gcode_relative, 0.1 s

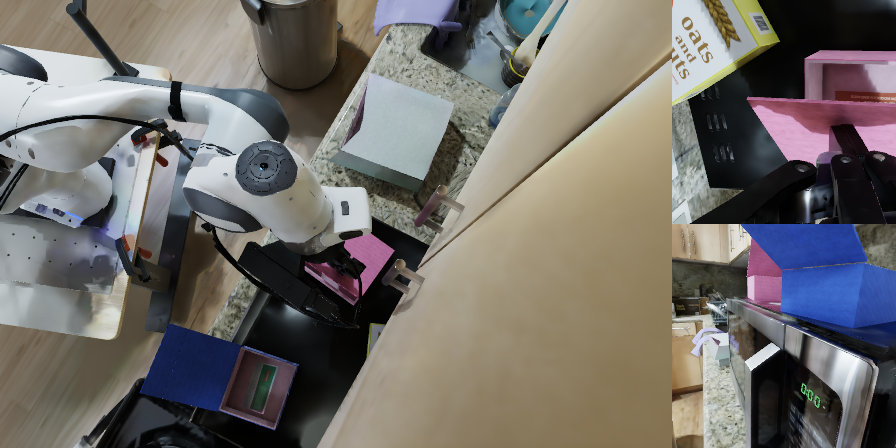R 639 -149 452, 30 -19 -94, -82 46 -35, 0. Camera 643 -263 1517, -2 17 -99, 99 14 0

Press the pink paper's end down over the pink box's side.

G91 G1 X-5.1 Y-10.2 Z-14.4 A0.4 B0.6 C0.0 S0.4
